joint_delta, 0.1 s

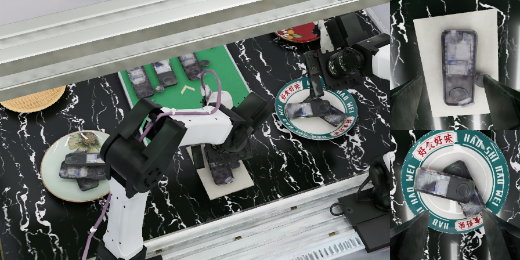R joints 7 66 45 -35 3 6, 268 -276 118, 56 0 -83, 0 -100 0, 64. L joints -64 104 63 -32 -31 -54, 216 16 44, 57 -1 -82, -7 -100 -4, 78. Camera -522 323 1198, 57 -20 -80, -33 -94 0

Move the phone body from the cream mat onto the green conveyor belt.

R501500500497498497501 L497517486542504500501
